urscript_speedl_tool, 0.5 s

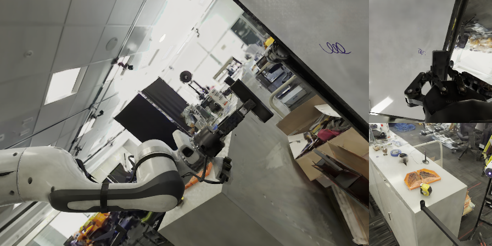R 105 126 478, 99 5 -14, 13 20 97, 49. Camera 317, -8 7 99, 66 75 0

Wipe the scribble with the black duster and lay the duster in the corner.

speedl(in_tool([0.019, -0.054, 0.149, -0.03, -0.14, -0.01]), a=5)
rq_move(228)
